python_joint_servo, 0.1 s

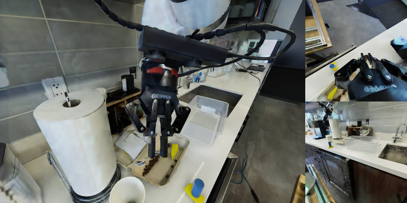R joints 23 7 10 -101 35 93 47, 372 421 446, -50 39 -78, 40 89 19, 19. Camera 252 525 635, 70 -53 -47, -59 -80 2
arm.servo_j([0.400, 0.122, 0.178, -1.757, 0.608, 1.617, 0.818])
arm.gripper.move(0.019)

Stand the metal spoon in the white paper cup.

arm.servo_j([0.375, 0.215, 0.184, -1.679, 0.768, 1.503, 0.761])
arm.gripper.move(0.000)
